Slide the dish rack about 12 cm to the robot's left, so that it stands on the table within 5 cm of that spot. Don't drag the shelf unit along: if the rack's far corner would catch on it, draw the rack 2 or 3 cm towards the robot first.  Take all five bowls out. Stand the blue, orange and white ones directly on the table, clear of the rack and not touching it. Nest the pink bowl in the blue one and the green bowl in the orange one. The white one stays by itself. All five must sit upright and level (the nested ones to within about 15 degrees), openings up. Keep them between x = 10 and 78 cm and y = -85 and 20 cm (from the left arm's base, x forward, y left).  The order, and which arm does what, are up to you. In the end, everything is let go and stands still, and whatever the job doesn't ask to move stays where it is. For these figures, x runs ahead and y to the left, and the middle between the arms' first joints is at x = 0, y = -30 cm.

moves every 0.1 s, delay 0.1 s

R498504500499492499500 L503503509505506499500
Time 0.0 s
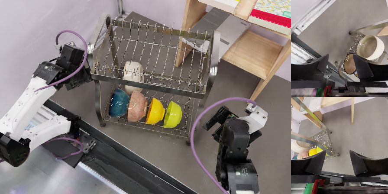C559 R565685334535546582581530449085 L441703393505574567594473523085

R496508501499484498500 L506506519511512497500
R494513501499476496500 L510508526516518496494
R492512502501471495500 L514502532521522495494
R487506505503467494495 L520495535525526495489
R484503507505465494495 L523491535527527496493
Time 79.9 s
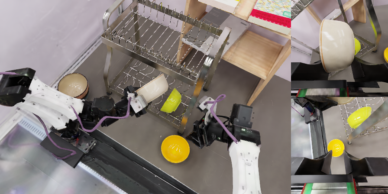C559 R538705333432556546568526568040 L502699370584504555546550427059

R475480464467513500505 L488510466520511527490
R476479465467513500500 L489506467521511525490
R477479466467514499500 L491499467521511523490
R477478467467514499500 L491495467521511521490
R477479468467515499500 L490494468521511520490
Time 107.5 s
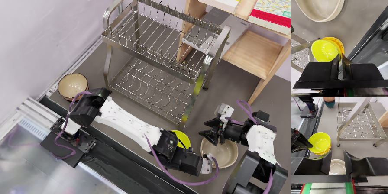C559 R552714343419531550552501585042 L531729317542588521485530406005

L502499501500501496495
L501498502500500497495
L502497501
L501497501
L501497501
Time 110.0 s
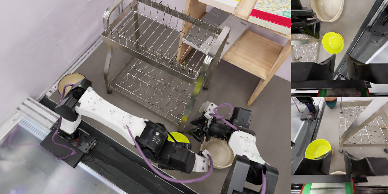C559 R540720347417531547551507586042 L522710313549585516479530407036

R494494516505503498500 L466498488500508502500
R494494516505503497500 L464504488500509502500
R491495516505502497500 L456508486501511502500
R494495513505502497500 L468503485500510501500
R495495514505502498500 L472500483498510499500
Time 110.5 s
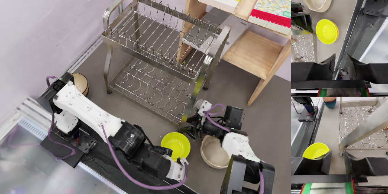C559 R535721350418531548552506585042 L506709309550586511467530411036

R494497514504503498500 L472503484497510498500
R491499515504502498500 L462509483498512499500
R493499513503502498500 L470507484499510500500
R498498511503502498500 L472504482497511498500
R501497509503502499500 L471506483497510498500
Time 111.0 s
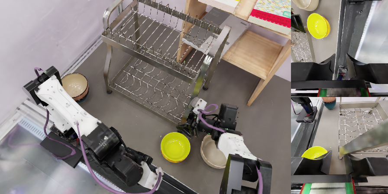C559 R533721352418531548552505585042 L494708304553585502457529415036

R501497508503502499500 L461510484498512499500
R501497507503502499500 L470506485498510499500
R501498506503501499500 L487503489498505499500
R501498505 L500504494
R501499504502501499460 L503506496
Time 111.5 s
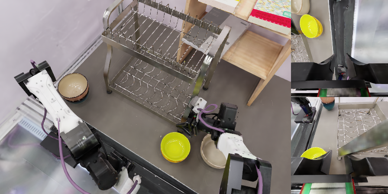C559 R533721354419530550553503585042 L483709300555583492446528421036

R500499502501501499460 L502507497
R500499501500500500471 L502507498
R502498504504500497488 L502507498
R502498504504500497488 L501507499
R502498504504500497488 L501505499
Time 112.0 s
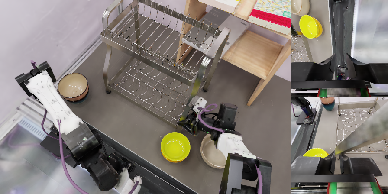C559 R532721354418530550554507584014 L484710299554584493447528420036

R502499504504500497490
R502498504504500497490
R502498503504500497490
R502498503504500497490
R497496504504500497490
R493494505503500498490
R488494506503500498490
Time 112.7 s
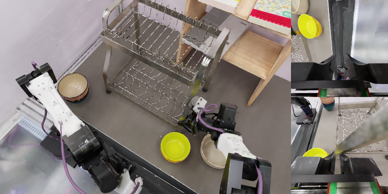C559 R532721354418530549553506584014 L484711299554584493447528420036

R485494507503501498490
R484494506503502499490
R484494506502503500490
R483494505503504500490
R483494505503504500490
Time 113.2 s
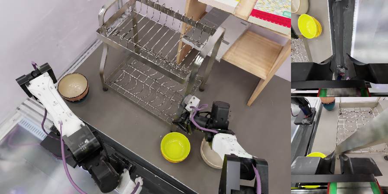C559 R527721355419532550554505584014 L484711299554584493447528420036

R483494504503505500490
R483494504503505500490
R483494504503506501490
R483494504503506501490
R484494503503506500490
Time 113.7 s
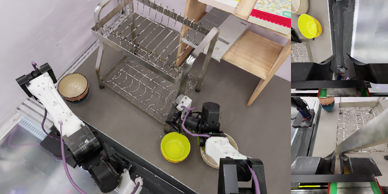C559 R519722355422532553558505582013 L484711299554584493447528420036

R484493503503507500490
R485494502503507500490
R485494502503507500490
R486493502503507501490
R486493502503507501490
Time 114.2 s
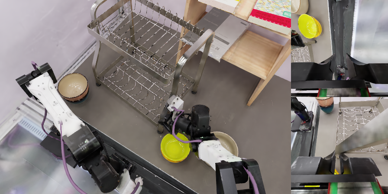C559 R512722355425533557562505578013 L484711299554584493447528420036

R486493502504507501490
R486493502504507500490
R486493501504507500490
R487493501503507500490
R487493501504506500490
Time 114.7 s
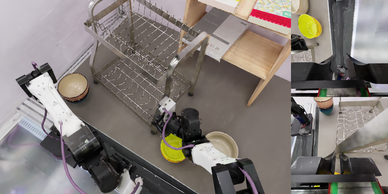C559 R506722354428533561566505575012 L484711299554584493447528420036

R488493500504506500490
R488493500504506500490
R487493500504506500490
R487493500504506500490
R487493500504506500490
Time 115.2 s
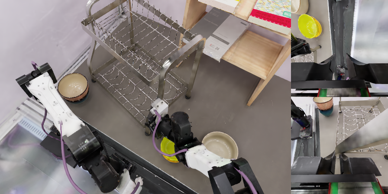C559 R499722353432534565570505571012 L484711299554584493447528420036

R487493500504506500490
R487493500504506500490
R487493500505505500490
R488493500505505500490
R488493501505505500490
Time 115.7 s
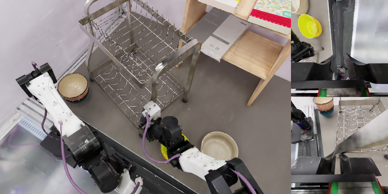C559 R494722350436535568574505567012 L484711299554584493447528420036

R487493501505505500490
R487493502505504500490
R487493502505504500490
R491493504505503499490
R491493504505503499490
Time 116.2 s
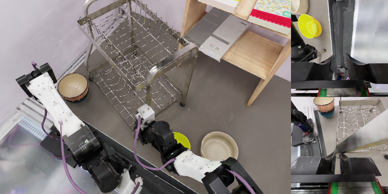C559 R489722348439534571577505564012 L484711299554584493447528420036

R491493505505502499490
R491493505505502499490
R493493506504502499490
R495494507504502499490
R496494507504501499490
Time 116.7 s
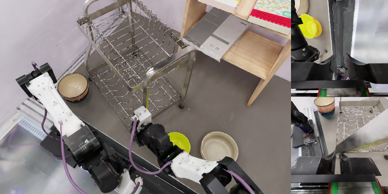C559 R487722347441534573579504562012 L484711299554584493447528420036

R497496508504502499490
R498497508504504499490
R499499508504505499490
R500501509503506499490
R502501509503505498490
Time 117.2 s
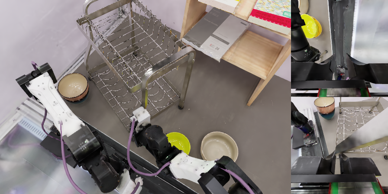C559 R485722347442532575580504560012 L484711299554584493447528420036

R503501509503505498490
R504501508502504498490
R505501508502504498490
R505501508502504497490
R505501508502504497490
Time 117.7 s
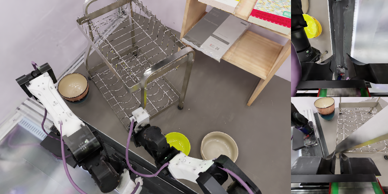C559 R485722347442532575580504560012 L484711299554584493447528420036

R505501508502503498490
R505501507502503498490
R505501507501503497490
R504501505501503497490
R504501505501502497490
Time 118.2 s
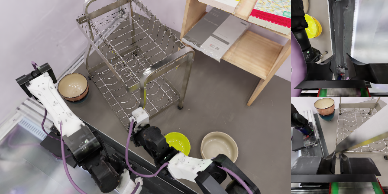C559 R484722348443531576580504559012 L484711299554584493447528420036

R504501504501502497490
R505501503501502497490
R504501502
R505501502
R502500499500500499526
R499500496499498500526
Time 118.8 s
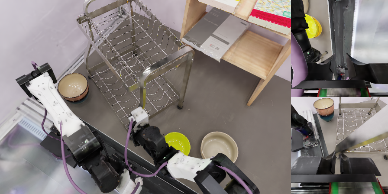C559 R484722348444531577581501559014 L484711299554584493447528420036

R498500495498498502523
R490500489493496509500
R496494479491496512500
R504488470491496513500
R515475465490497514500
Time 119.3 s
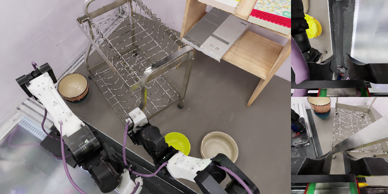C559 R488721350449532580581488557037 L484711299554584493447528420036

R523466463490496515500
R528458471489496515500
R533459477488495514500
R515480477485492512500
R493496475484488513500
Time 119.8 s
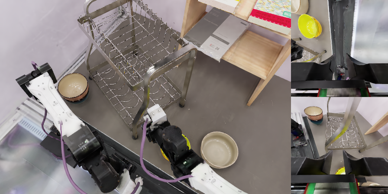C559 R505703347455525586586485549037 L484711299554584493447528420036

R476510474483486514500
R473515475484486515500
R472509477486487516500
R472504479488488517500
R473503480489489517500
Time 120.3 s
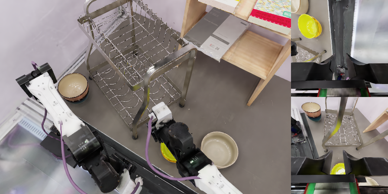C559 R508703346454531583584485552037 L484711299554584493447528420036

R476501483489491517500
R479501485490492516500
R482501487492494514500
R486501489493495511500
R490501492495497508500
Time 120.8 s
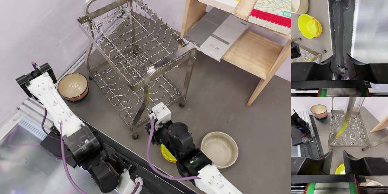C559 R504703343447532579582495557037 L484711299554584493447528420036

R494500494496499506500
R498500497498500504500
hold
R501499501
R502497502
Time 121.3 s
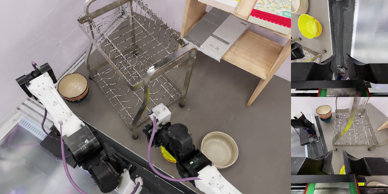C559 R501704341443532575580503559037 L484711299554584493447528420036

R502497503
R502497503
R501497503
R501498502
R501499502
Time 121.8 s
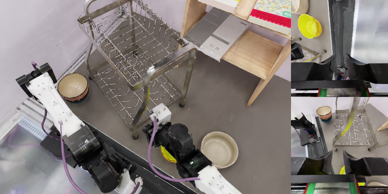C559 R501704341443531576580504559037 L484711299554584493447528420036

R502499502
R501500501
hold
R493512500
R487523500501501498500
R481535500500501498504
R478543500499501497500
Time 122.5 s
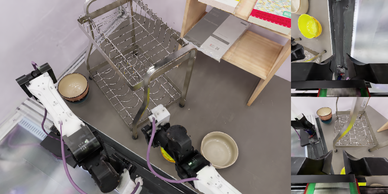C559 R499706341442530576580503560038 L484711299554584493447528420036

R480534507501503499505
R481523513503503501500
R482511519503503502500
R483505522503503503500
R483501523502502503500
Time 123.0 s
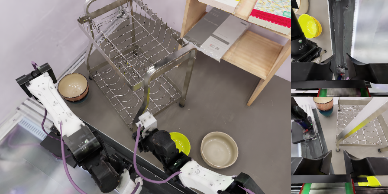C559 R492721342444535575580499560042 L484711299554584493447528420036

R480495526503502504500
R483491521503501504500
R489491515503501504500
R494492508502501503500
R495493507501501502500
